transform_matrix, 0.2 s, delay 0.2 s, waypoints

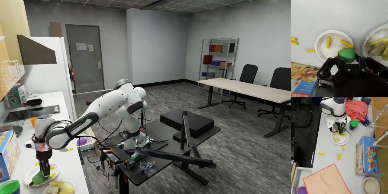R 643 58 39, 17 -4 -98, -2 100 -5, 61. Camera 701 971 716, -63 -72 -30, -75 66 0
matrix: -0.986 -0.023 0.168 0.643 -0.030 0.999 -0.041 0.058 -0.167 -0.046 -0.985 0.039; gripper: 0.061

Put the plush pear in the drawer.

matrix: -0.986 -0.024 0.164 0.639 -0.030 0.999 -0.036 0.059 -0.163 -0.040 -0.986 0.051; gripper: 0.021
